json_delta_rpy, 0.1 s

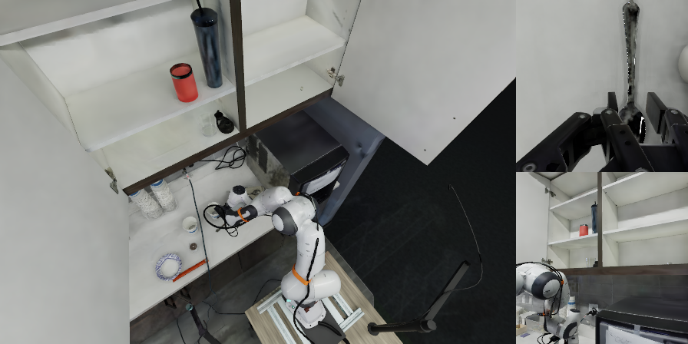R 589 112 51, 6 24 -97, 98 16 10, 33. Camera -36 291 1530, 47 -30 -83, -53 -85 0

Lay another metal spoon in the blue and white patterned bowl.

{"arm": {"rotation": {"roll": -0.1, "pitch": 0.0, "yaw": 0.0}, "grip": 0.36}}
